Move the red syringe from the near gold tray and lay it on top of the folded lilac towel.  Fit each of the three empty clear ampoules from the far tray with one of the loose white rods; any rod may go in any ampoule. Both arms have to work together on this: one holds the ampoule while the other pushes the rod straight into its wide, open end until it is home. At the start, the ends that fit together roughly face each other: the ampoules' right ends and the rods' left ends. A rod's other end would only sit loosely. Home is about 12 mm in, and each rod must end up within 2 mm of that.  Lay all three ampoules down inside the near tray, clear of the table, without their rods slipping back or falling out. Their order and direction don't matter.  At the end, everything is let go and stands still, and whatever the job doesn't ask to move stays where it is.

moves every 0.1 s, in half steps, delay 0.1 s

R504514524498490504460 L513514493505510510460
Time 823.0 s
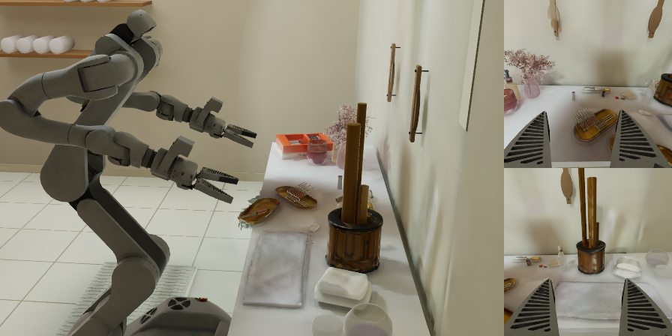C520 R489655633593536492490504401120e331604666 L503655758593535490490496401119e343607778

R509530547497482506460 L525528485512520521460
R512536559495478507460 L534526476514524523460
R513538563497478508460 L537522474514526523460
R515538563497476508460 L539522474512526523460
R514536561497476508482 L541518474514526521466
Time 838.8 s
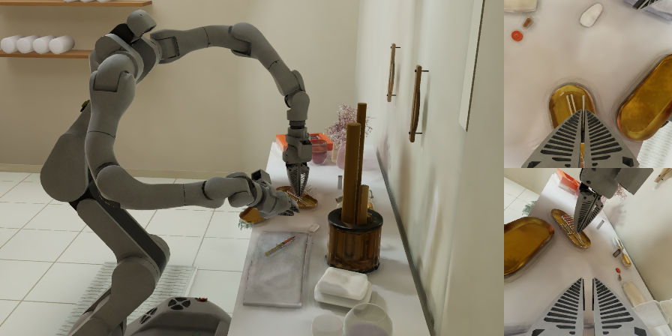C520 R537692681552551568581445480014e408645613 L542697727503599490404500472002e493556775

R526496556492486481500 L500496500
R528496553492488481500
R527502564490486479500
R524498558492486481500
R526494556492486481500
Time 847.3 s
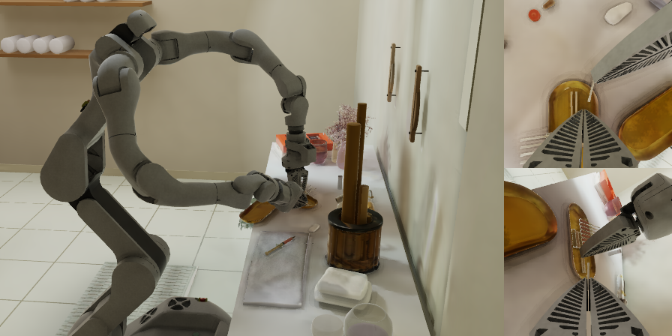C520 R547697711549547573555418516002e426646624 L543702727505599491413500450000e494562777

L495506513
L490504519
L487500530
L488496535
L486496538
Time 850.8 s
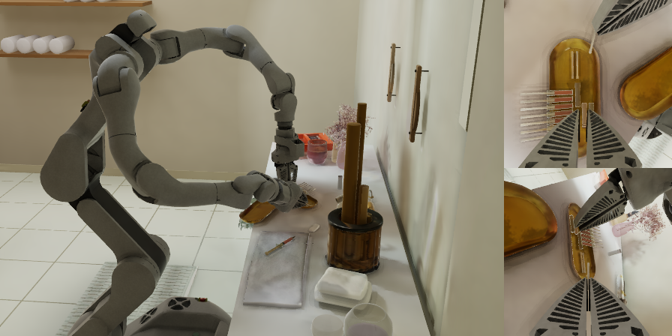C520 R547697711549547573555418516002e426646624 L534703744505599491413500450012e487560792

L498506502
L498504502
L498504500
L496502500
L496502500
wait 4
L498500500500500500495
L498500500500500500495
L500500500500500500495
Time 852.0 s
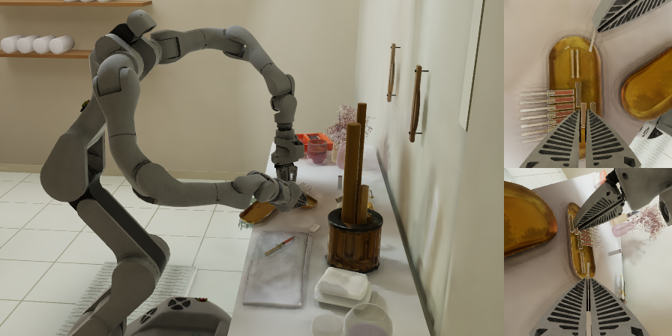C520 R547697711549547573555418516002e426646624 L534704744505599491413500450008e488560792

L500500500500500500495
L500500500500500500495
L500500500500500500495
L500492500500500500504
L500482500
R498500502 L510468485500510498500
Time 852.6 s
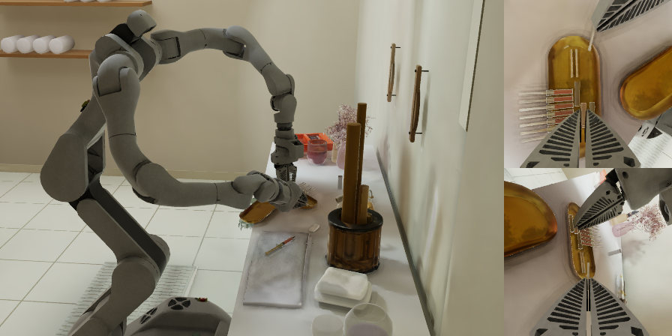C520 R547697711549547573555418516002e426646624 L533703744505599491413500450007e488560791

R499500506 L521460470500518498500
R497500508 L528470461502522498500
R497502508 L530484463502518498500
R497504508 L528492463500516498500
R495506507 L520496478500510498500
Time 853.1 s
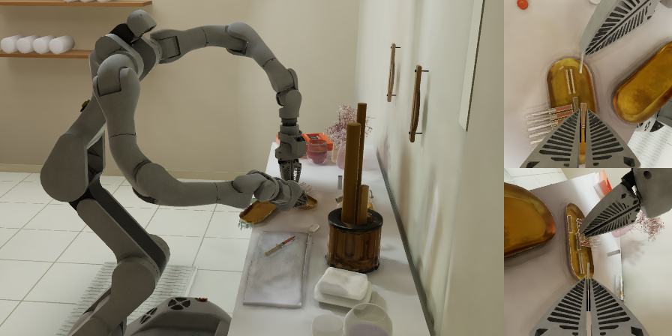C520 R547696712549547573555418516002e426646624 L538698736503599490407499463007e490556786

R495506507 L516496482500508498500
R495506507 L516496484500508498500
R494506505 L516496482500508498500
R494506505 L514498484502506498500
R496506504 L513498489
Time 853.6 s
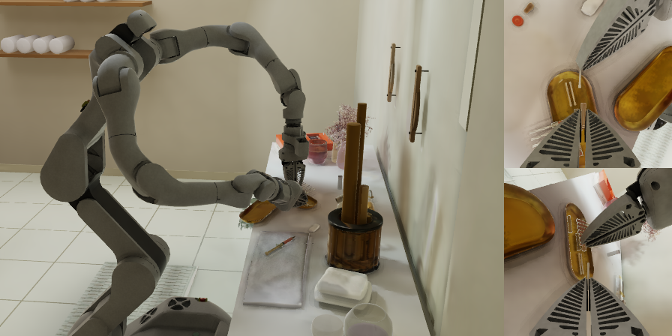C520 R547697712549547573555418516002e426646625 L540697731503599490405500469007e491556781

R498504502 L511498489500506500500
L511498491
L511500491500504498500e504508496
L509500491500504498500e502508498
hold
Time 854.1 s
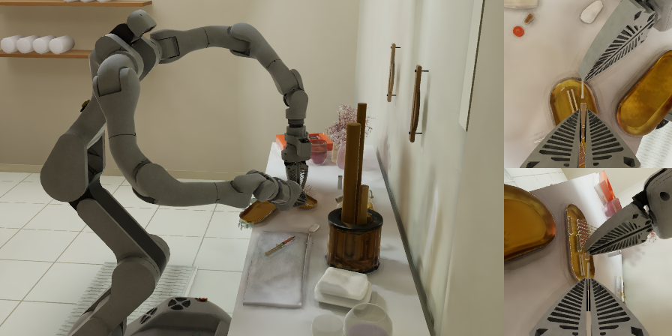C520 R546697713549547573555418516002e426646625 L541697729503599489404500472007e492557779

hold
L506498501
L506498501
hold
hold
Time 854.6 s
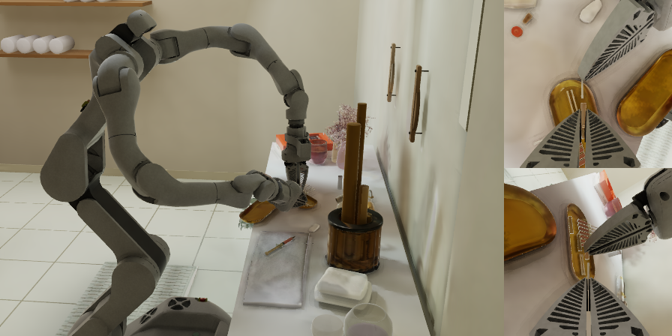C520 R546697713549547573555418516002e426646625 L542697729503599490404500472007e492557779

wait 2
R496500504
R495500509
R493500511
R495500513
R495498513
